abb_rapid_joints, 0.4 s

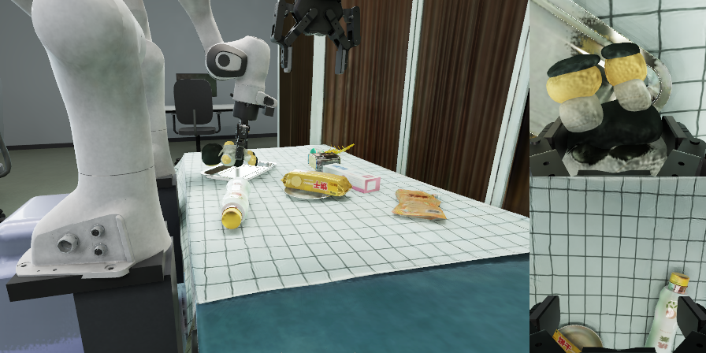R joints 0 -40 -1 -154 -1 112 45, 325 -260 309, -3 -1 -100, -100 1 3, 85. L joints 12 -12 -30 -170 -14 147 -41, 264 181 85, -19 3 -98, -14 -99 0, 66. Camera 105 -795 280, 23 94 -26, 97 -24 -1
T_ROB_R: MoveAbsJ [0.0,-40.0,-1.1,-154.1,-1.2,112.4,45.0], vmax, fine, tool0;
T_ROB_R: g_MoveTo 85.0;
T_ROB_L: MoveAbsJ [12.0,-12.4,-29.8,-169.6,-14.1,146.7,-40.9], vmax, fine, tool0;
T_ROB_L: g_MoveTo 66.3;

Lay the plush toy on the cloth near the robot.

T_ROB_L: MoveAbsJ [4.0,-12.6,-34.7,-169.0,-16.7,146.1,-39.9], vmax, fine, tool0;
T_ROB_L: g_MoveTo 26.7;
